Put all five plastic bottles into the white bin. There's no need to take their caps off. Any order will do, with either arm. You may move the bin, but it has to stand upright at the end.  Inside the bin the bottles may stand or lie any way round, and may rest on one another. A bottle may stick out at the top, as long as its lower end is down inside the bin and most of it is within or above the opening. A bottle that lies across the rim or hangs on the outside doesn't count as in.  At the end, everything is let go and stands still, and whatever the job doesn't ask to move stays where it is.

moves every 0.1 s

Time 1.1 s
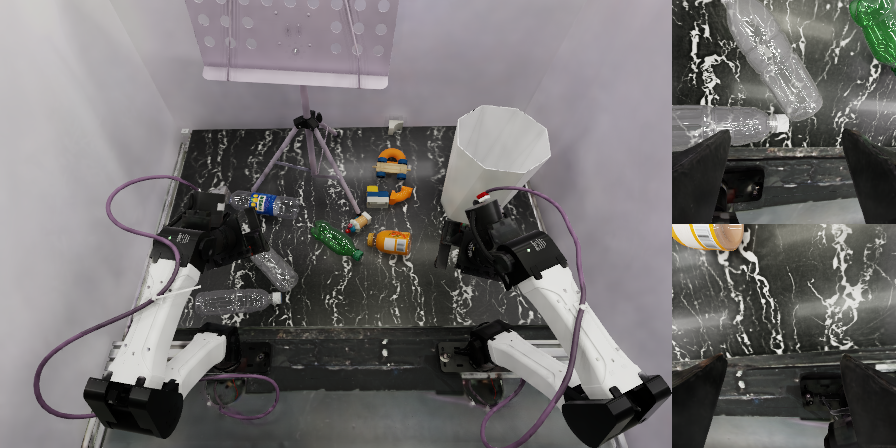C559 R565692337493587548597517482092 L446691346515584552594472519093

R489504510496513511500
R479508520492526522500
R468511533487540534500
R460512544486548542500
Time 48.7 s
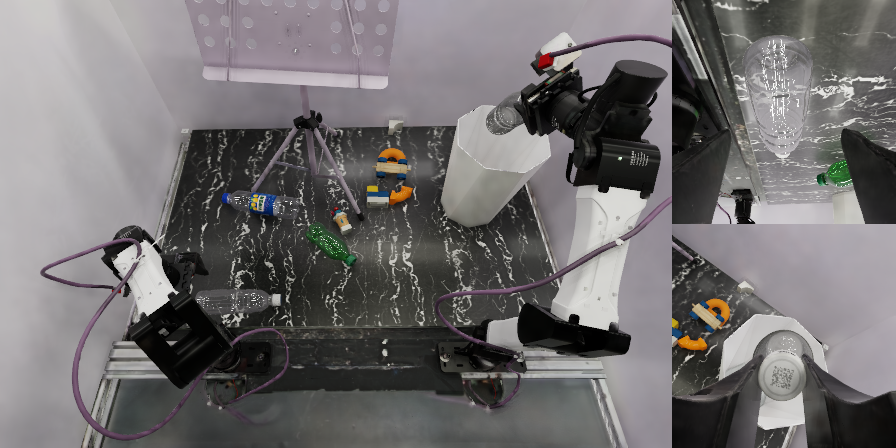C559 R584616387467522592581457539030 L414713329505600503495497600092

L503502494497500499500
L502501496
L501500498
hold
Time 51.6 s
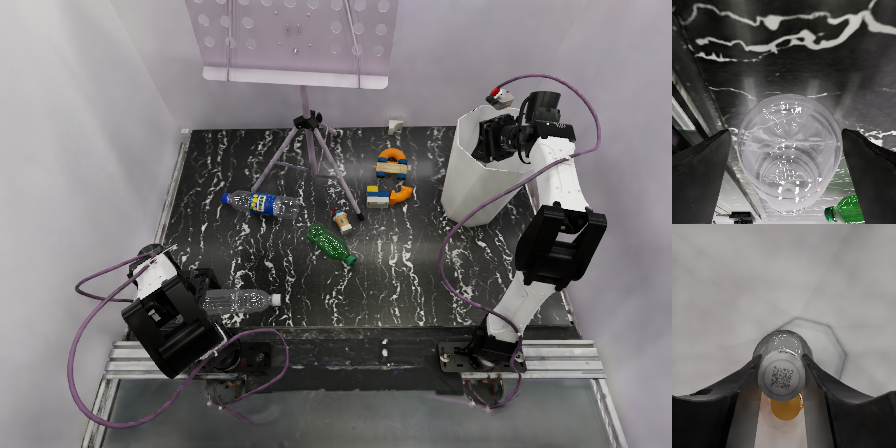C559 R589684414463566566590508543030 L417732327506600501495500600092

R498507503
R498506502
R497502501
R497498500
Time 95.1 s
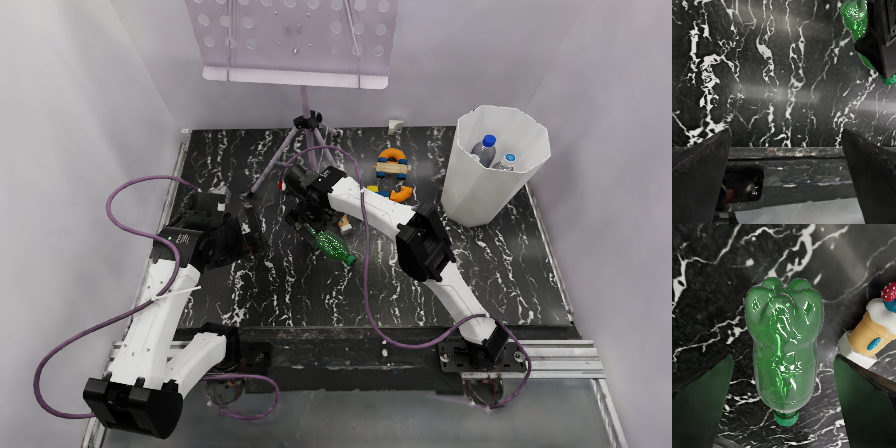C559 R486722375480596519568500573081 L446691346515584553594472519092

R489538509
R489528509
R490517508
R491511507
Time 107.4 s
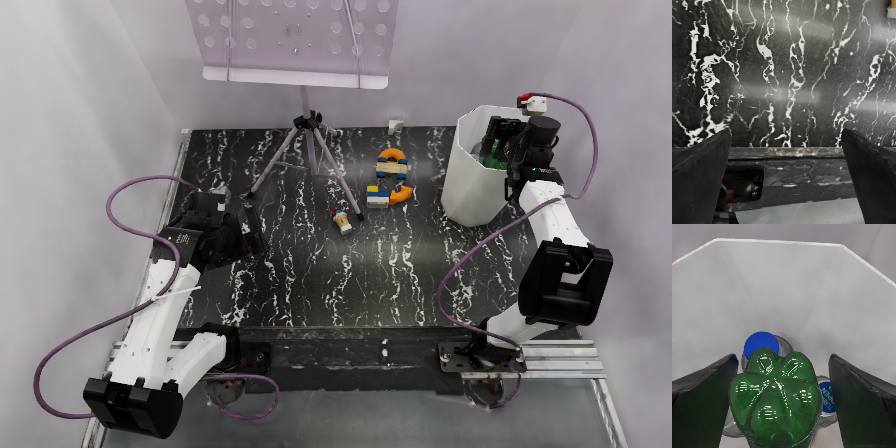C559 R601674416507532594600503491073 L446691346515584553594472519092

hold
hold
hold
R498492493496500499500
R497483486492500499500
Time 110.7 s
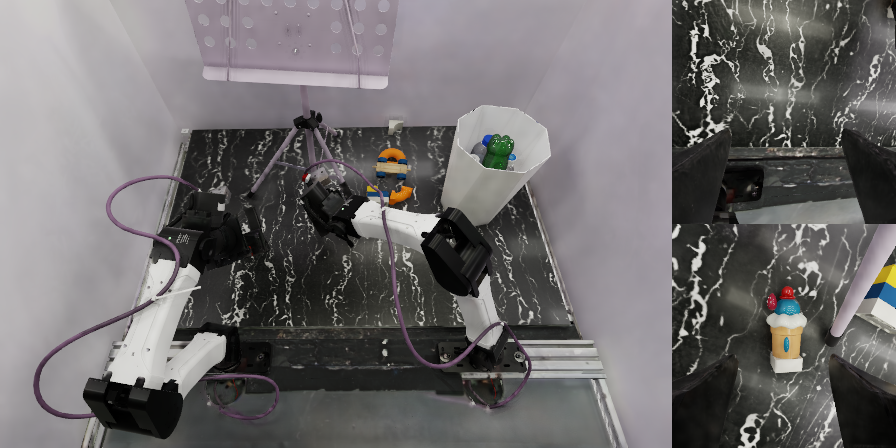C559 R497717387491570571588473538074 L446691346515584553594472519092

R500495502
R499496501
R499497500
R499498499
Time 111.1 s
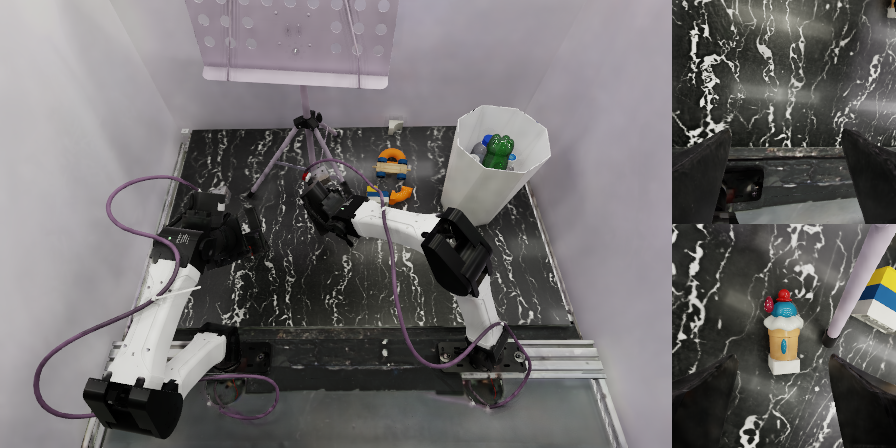C559 R497716388492569572589472537074 L446691346515584553594472519092

R499498499
hold
R500498500
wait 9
R498508506501499501482
R497517513501499502482
R496526518501499502486
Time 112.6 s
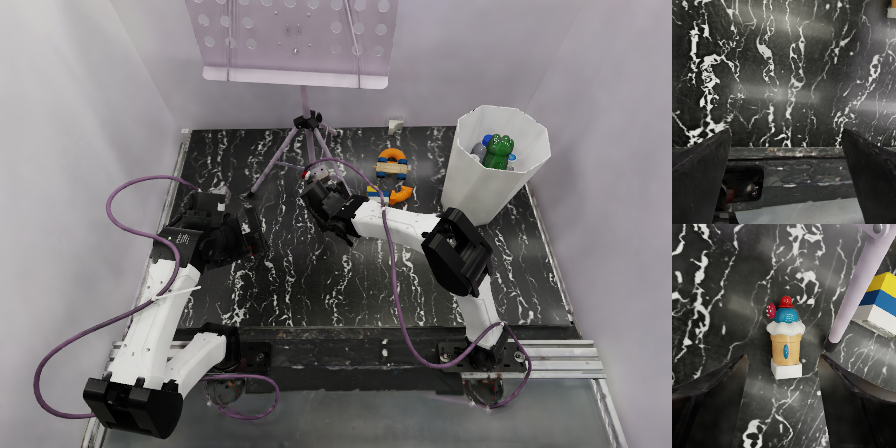C559 R496715389490567573590474536057 L446691346515584553594472519092

R499537519
R503547517498498497500
R505555513496498495500
R506553507495498494500
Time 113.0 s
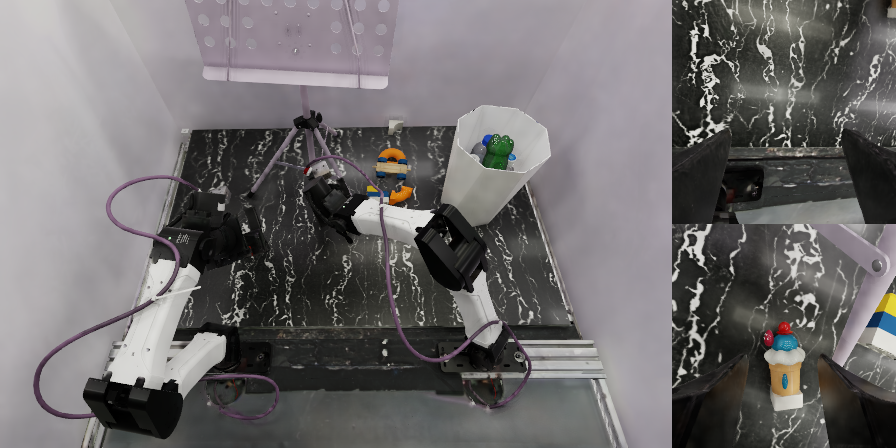C559 R495719396488565575591476535057 L446691346515584553594472519092

R508549503494498494500
R509543499494498494500
R509538497495498494500
R509535496495499494500
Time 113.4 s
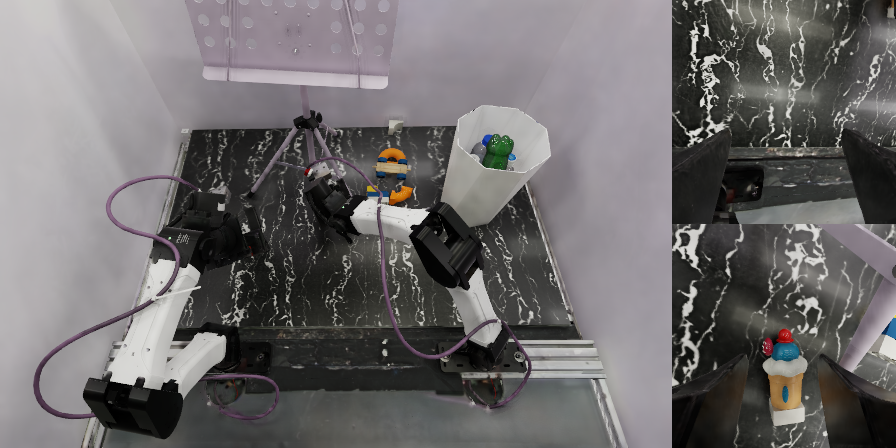C559 R495722397488565575591476535057 L446691346515584553594472519092

R508535495495499494500
R509534495494499494500
R509534495494499494500
R509532495495499494500
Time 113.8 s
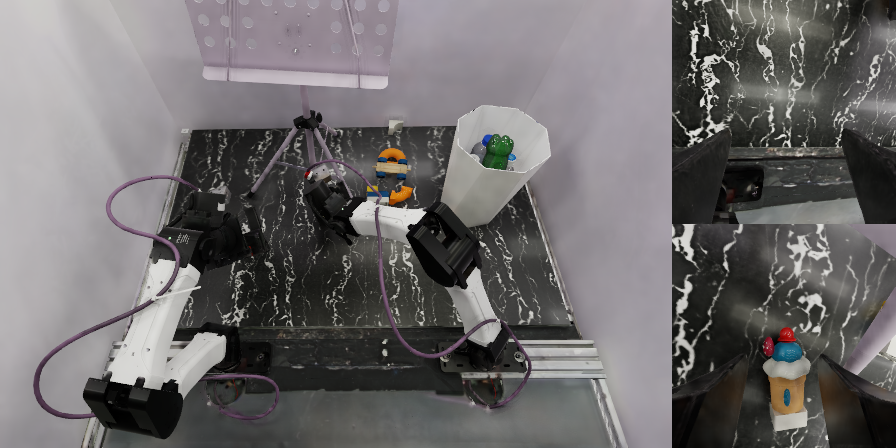C559 R496725397489566574590475535057 L446691346515584553594472519092

R507523495496499495500
R503509498
hold
hold
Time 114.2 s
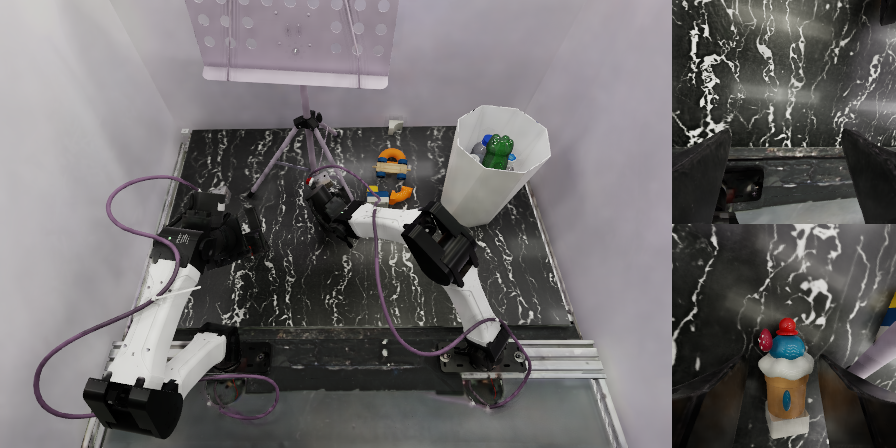C559 R498731396491569572589473537056 L446691346515584553594472519092

R499499500500500500495
R499499500500500500495
R500499500500500500490
R500499500500500500490
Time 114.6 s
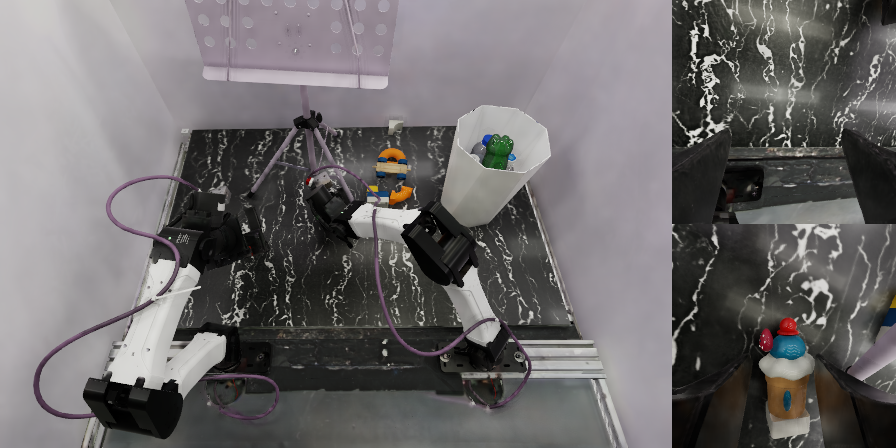C559 R498731396491569572589473537048 L446691346515584553594472519092

R500499500500500500490
R500499500500500500490
R500498500500500500490
R500498500500500500490
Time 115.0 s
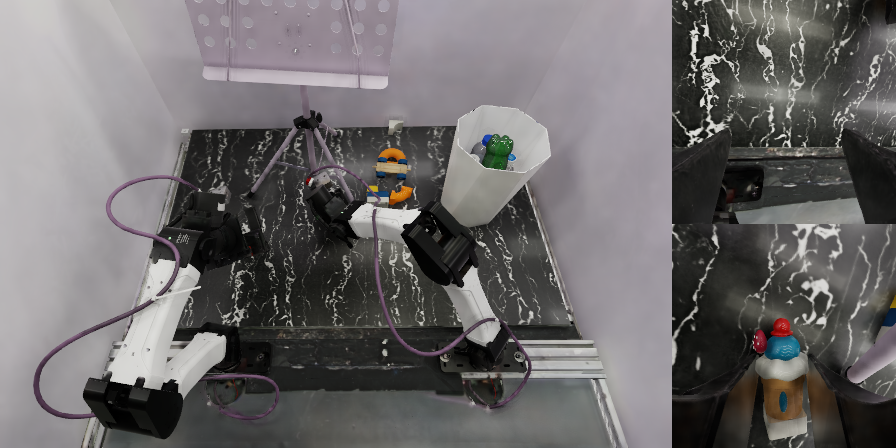C559 R498731396491569572589473537039 L446691346515584553594472519092

R500498500500500500490
R500499500500500500495
R500499500500500500495
R500499500500500500495
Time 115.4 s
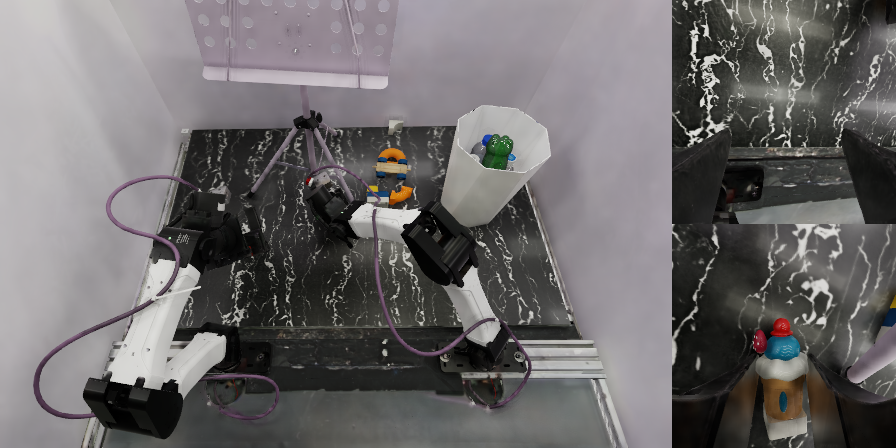C559 R498731396491569572589473537038 L446691346515584553594472519092

R500499500500500500505
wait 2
R498491495500493501500
R496483490501486501500
R493480485501472502500
R490476481502462503500
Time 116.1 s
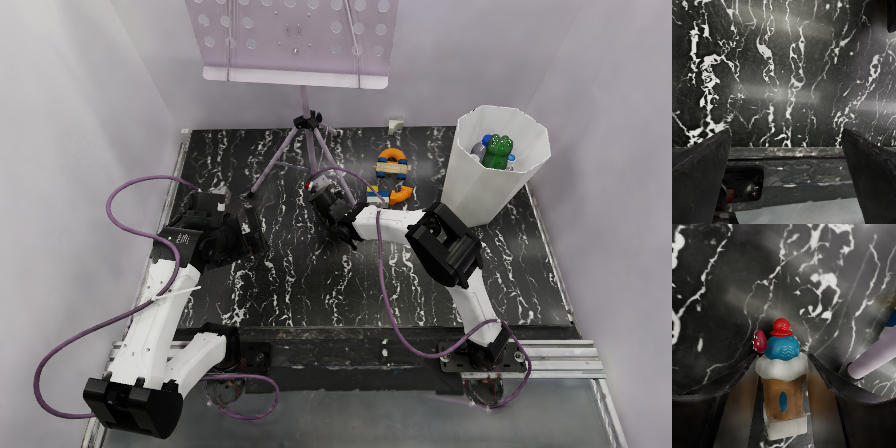C559 R498731392483571568582472550038 L446691346515584553594472519092

R492476483503457504500
R492476488504456505500
R494479489504457505500
R495480489504457506500
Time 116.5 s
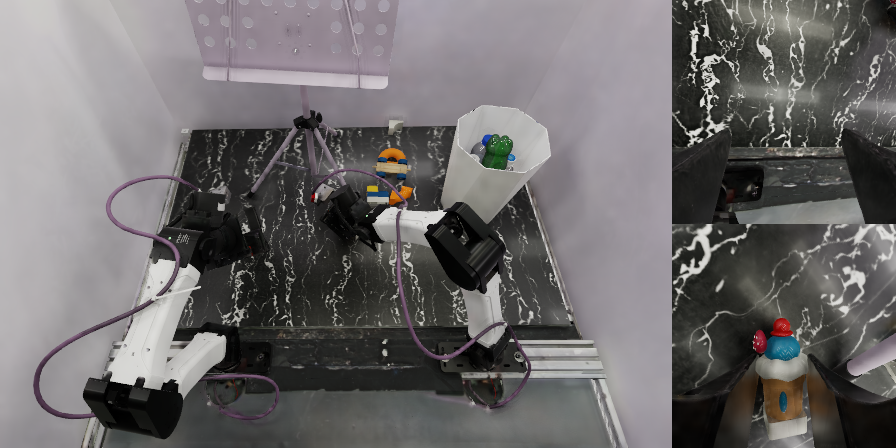C559 R501731388460574554559475577038 L446691346515584553594472519092

R496482487504457506500
R498483485504457506500
R498482484504457506500
R500483482503457506500
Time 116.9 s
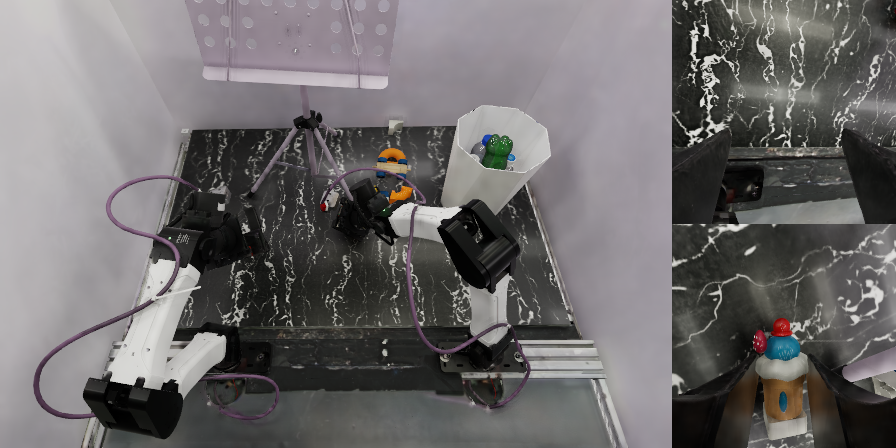C559 R504730386442573536529477593038 L446691346515584553594472519092

R502485479502457506500
R505488476500458505500
R505487477500459505500
R504484479500461505500
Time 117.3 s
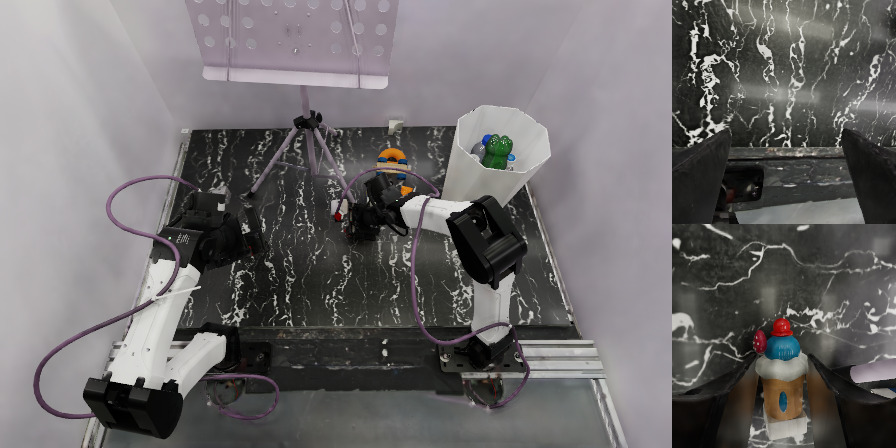C559 R508730382433573513496479598038 L446691346515584553594472519092

R501483483500463506500
R502487482499465505500
R503495482497468504500
R504500482495471503500
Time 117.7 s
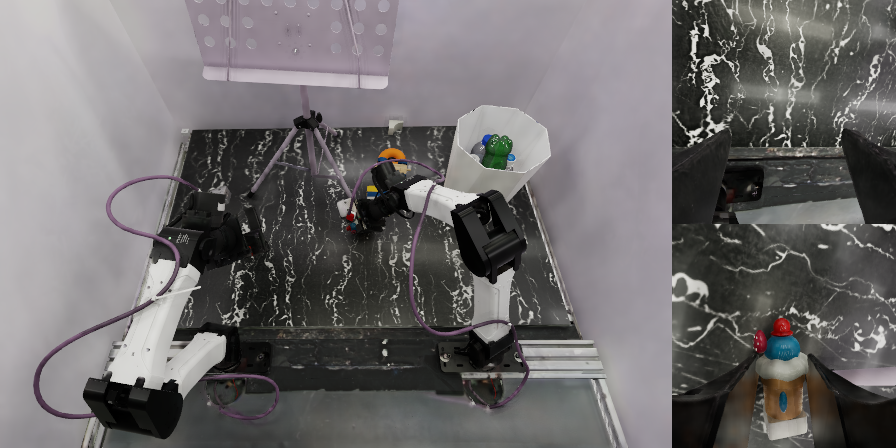C559 R510726382430571495469476592038 L446691346515584553594472519092

R502502486495475503500
R501501489496478504500
R498503495496483504500
R496504500497487504500
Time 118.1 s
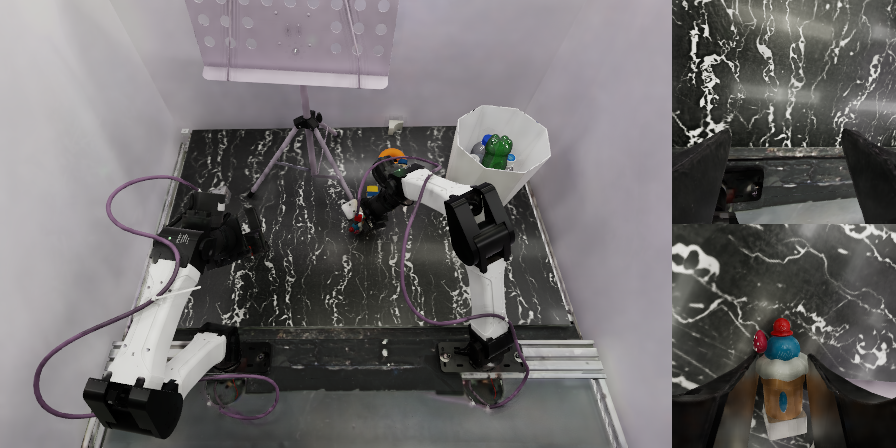C559 R511728384432571483453475585038 L446691346515584553594472519092

R495506501496492504500
R496508499495495504500
R497504495494497504500
R496500494495498504500
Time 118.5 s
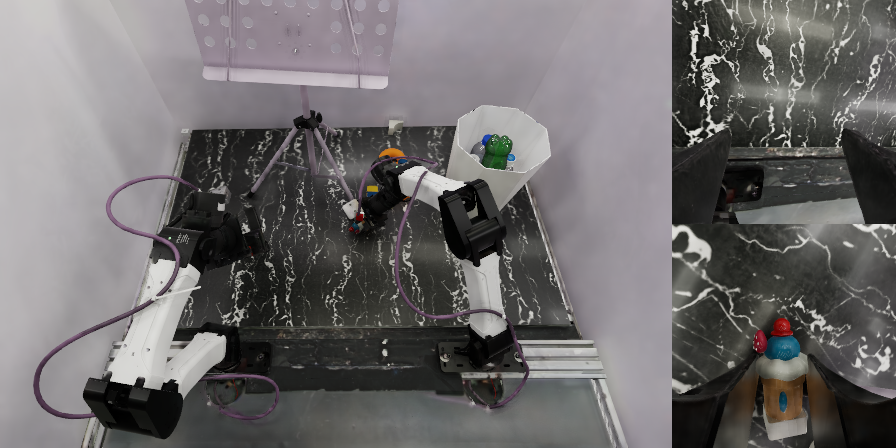C559 R511731385433571480449476583038 L446691346515584553594472519092

R495496494496498504500
R495496494496498504500
R495495495496499504500
R494496495496499504500
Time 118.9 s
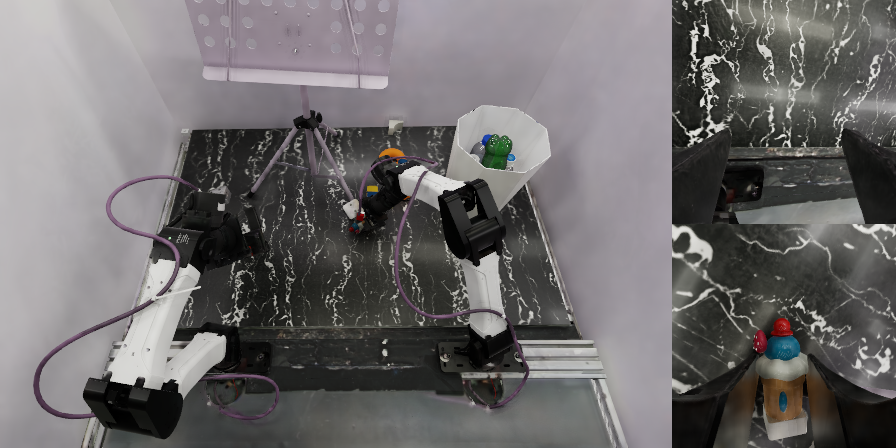C559 R511731385432570479449476583038 L446691346515584553594472519092

R495496495496499503500
R497498495497499502500
R499499496
R499499496
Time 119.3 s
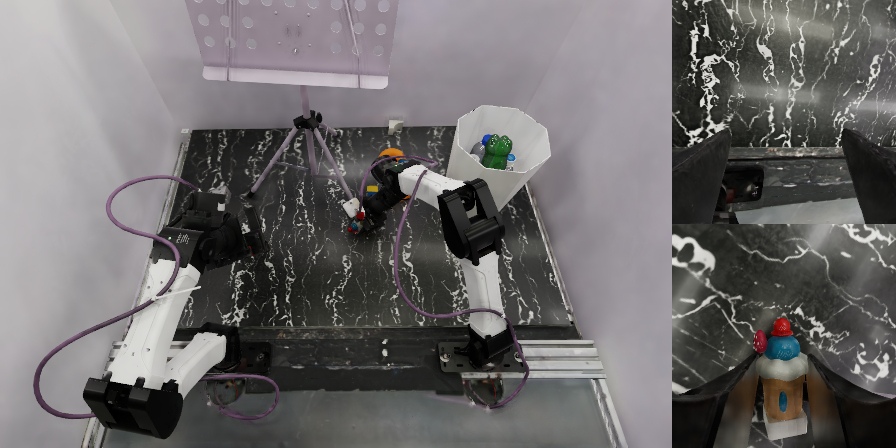C559 R510730384431568476449477583038 L446691346515584553594472519092

R499500498
hold
hold
hold
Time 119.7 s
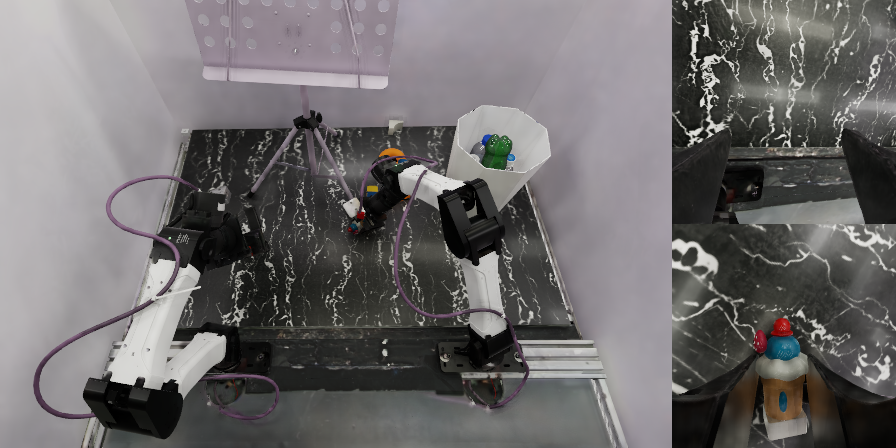C559 R510730384430568476449477583038 L446691346515584553594472519092

R500501500500500500515
R500501500500500500515
R500501500500500500512
hold
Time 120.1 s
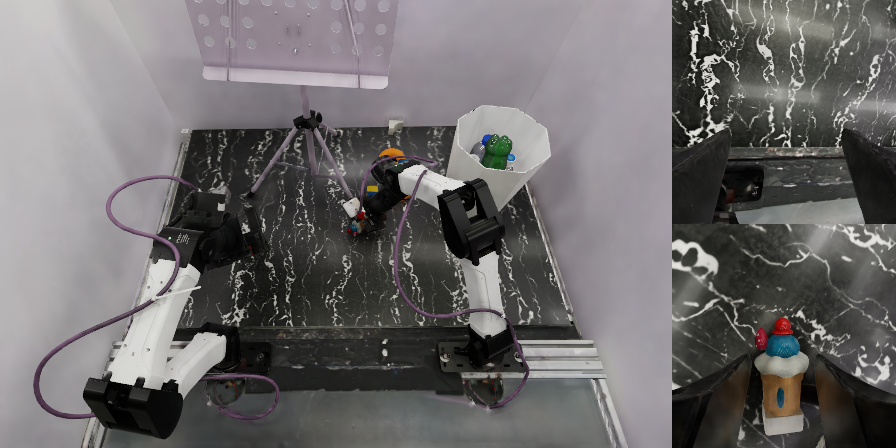C559 R510730384430568476449477583052 L446691346515584553594472519092

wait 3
R504487496499503498500
R508474491498506497500
R522457485492521490500
R535440480486536483500
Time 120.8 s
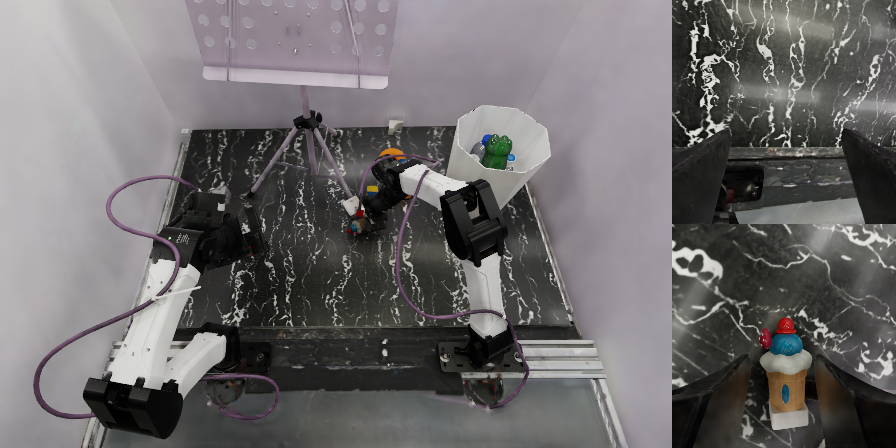C559 R512726382431569478454482587052 L446691346515584553594472519092

R548438472483548478500
R555446469481554476500
R561466463479558475500
R564480461477561475500
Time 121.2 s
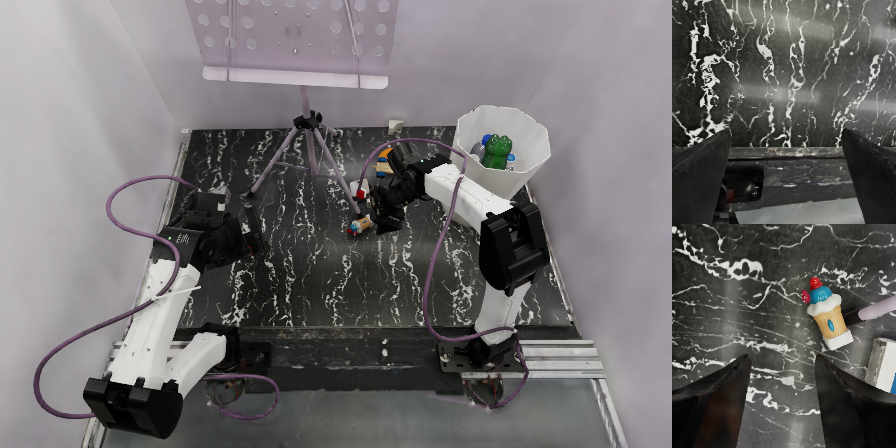C559 R521708374436577494488498599052 L446691346515584553594472519092

R563485462479561476500
R561483462483559478500
R550481468490548483500
R542483473495538488500
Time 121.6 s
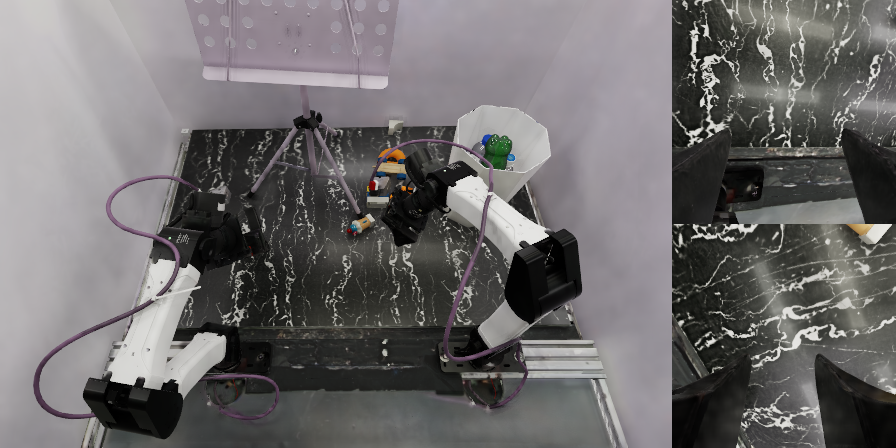C559 R536701362453588508541514590052 L446691346515584553594472519092

R530490483498526491500
R522497491499517493500
R515502498500511494500
R513504500500508495500
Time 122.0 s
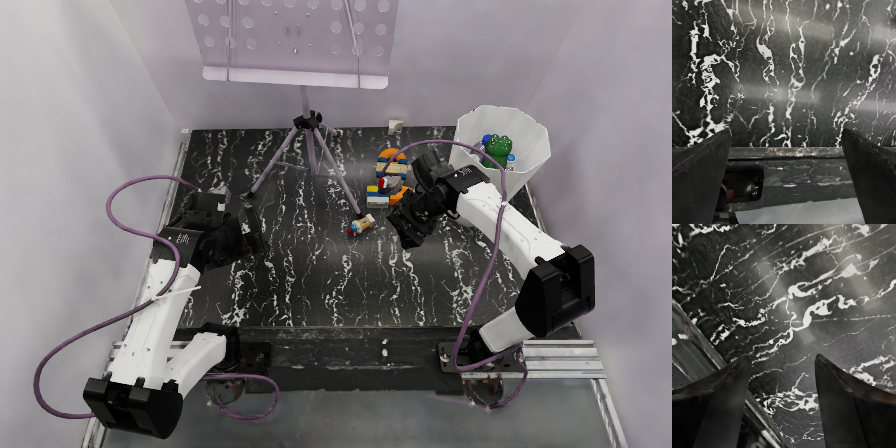C559 R540699359457589512553514584052 L446691346515584553594472519092

R512503500501506495500
R511503500501506495500
R510502500501504496500
R507499500502503498500
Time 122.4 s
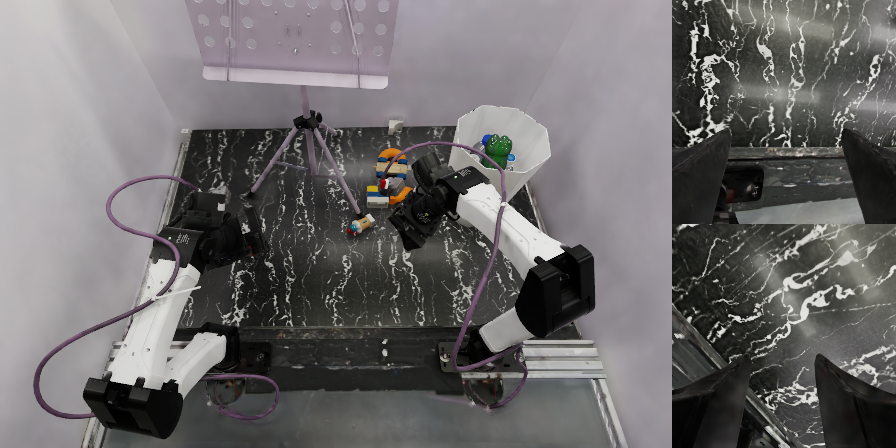C559 R542700358461591513558513581052 L446691346515584553594472519092

R504497501
R501497501
R499499501
R498501501
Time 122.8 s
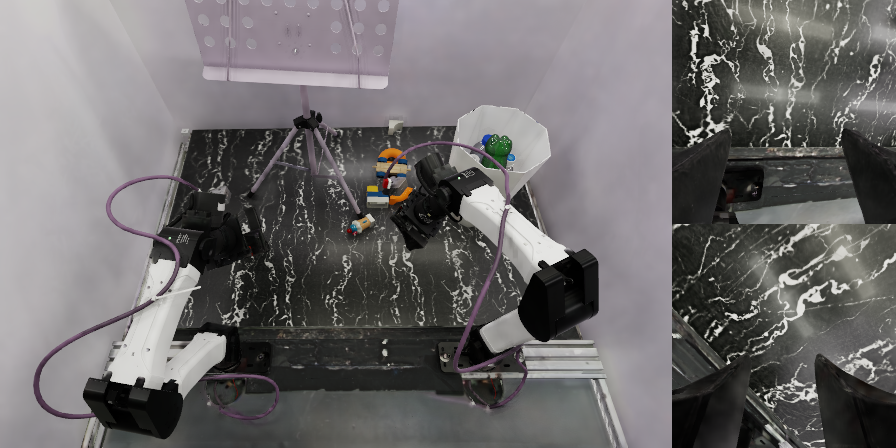C559 R543700358462591516559511580052 L446691346515584553594472519092

R498501501
R498501501
R498501501
R498501501
R498501501
R498501501
R498501501
R498500501
R498500501
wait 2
R499500500500499500540
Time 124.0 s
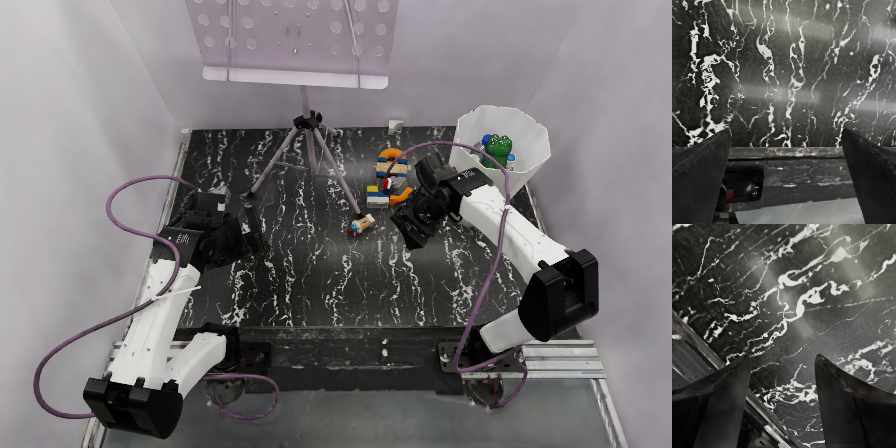C559 R543700359462591516559511580057 L446691346515584553594472519092

R499500500500500500540
R499500500500500500531
hold
hold
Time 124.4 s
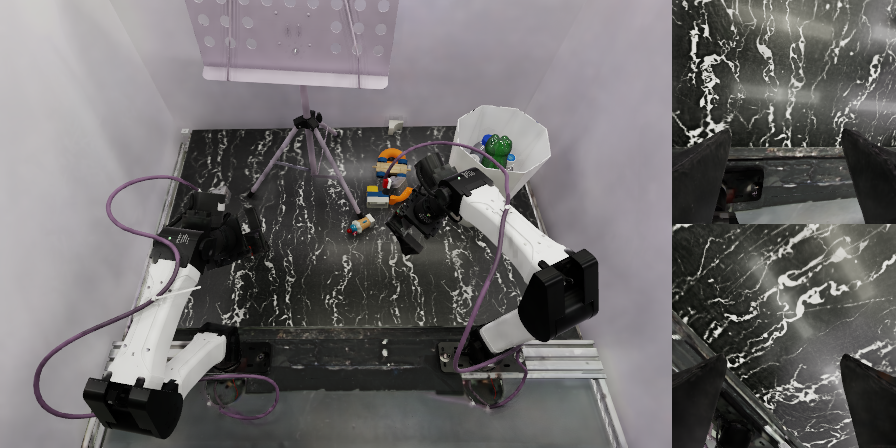C559 R543700359462591516559511580092 L446691346515584553594472519092

hold
hold
hold
hold
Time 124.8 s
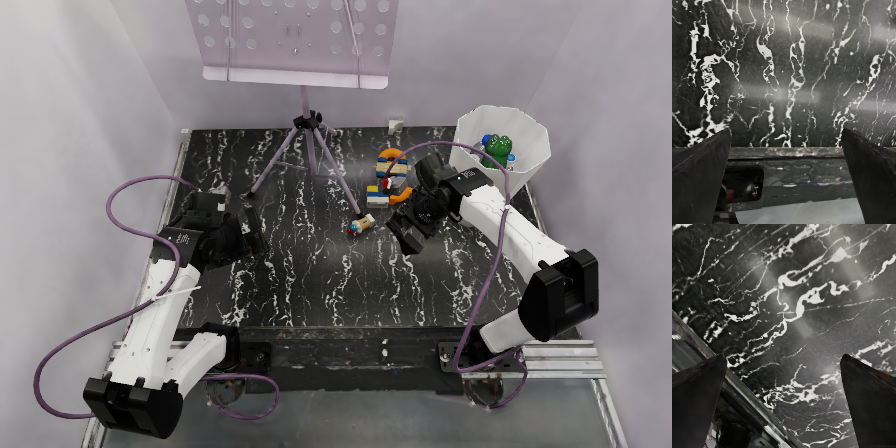C559 R543700359462591516559511580092 L446691346515584553594472519092

hold
hold
hold
hold
